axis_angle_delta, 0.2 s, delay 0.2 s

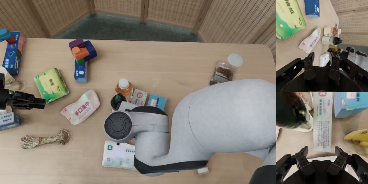R 285 41 62, 16 -3 -99, -26 -97 -1, 79. L 354 369 138, 6 -89 -45, 4 -45 89, 45. Camera 112 12 895, 38 -1 -92, 5 -100 3

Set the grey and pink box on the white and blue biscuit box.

right position: 0.4 -0.2 0.1; rotation: -0.64 -0.55 -0.53 1.9; gripper: 7.9
left position: 0.0 0.0 -0.2; rotation: 0.62 0.73 0.31 0.2
